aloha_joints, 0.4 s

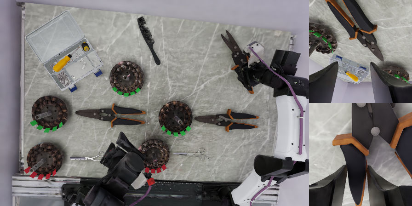R joints -5 146 133 -61 -12 -36, 528 -339 35, 28 19 -94, 54 -84 -1, 32. L joints -36 84 73 -65 -3 91, 274 159 171, 23 -12 -97, -77 59 -25, 52. Camera 477 96 804, -10 -8 -99, 5 -100 8
[-0.628, 1.469, 1.272, -1.126, -0.049, 1.595, 0.59, -0.093, 2.555, 2.318, -1.071, -0.211, -0.633, 0.36]

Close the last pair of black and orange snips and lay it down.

[-0.628, 1.469, 1.272, -1.126, -0.049, 1.595, 0.59, -0.128, 2.462, 2.201, -1.105, -0.239, -0.861, 0.00]
